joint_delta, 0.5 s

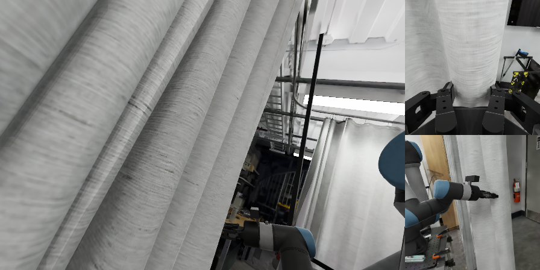R joints -233 -91 138 -179 -27 -47, 527 -116 316, 89 29 -34, 32 -95 3, 44. Camera 231 460 473, 66 -72 21, -73 -55 40

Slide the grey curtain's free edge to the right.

R468460522566520442541
